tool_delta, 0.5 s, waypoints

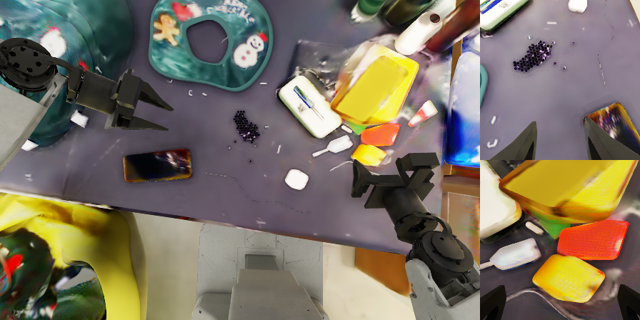R 282 524 55, -2 64 76, 100 1 2, 88. L -160 461 141, 74 64 -18, -23 0 -97, 40. Camera 583, -2 99 12, 100 3 0

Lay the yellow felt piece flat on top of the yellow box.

R493509538500500499501
